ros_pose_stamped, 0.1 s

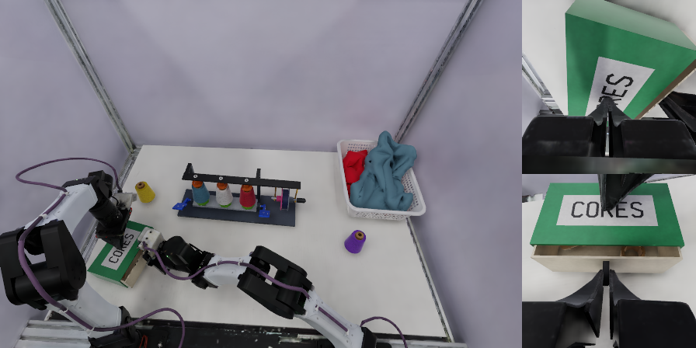R 224 311 47, 22 94 -26, 97 -23 -1, 8. L 255 402 76, 0 0 -100, 2 -100 0, 0. Camera -73 -54 849, 63 3 -77, 5 -100 0
right_pose: {position: {x: 0.2242, y: 0.3110, z: 0.0468}, orientation: {x: -0.624, y: -0.490, z: -0.476, w: 0.379}}
right_gripper: {position: 0.0079}
left_pose: {position: {x: 0.2545, y: 0.4024, z: 0.0757}, orientation: {x: -1.000, y: -0.012, z: -0.002, w: 0.001}}
left_gripper: {position: 0.0000}

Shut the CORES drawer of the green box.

right_pose: {position: {x: 0.2270, y: 0.3223, z: 0.0518}, orientation: {x: -0.624, y: -0.482, z: -0.481, w: 0.383}}
right_gripper: {position: 0.0000}
left_pose: {position: {x: 0.2497, y: 0.3992, z: 0.0697}, orientation: {x: -1.000, y: -0.012, z: 0.008, w: -0.003}}
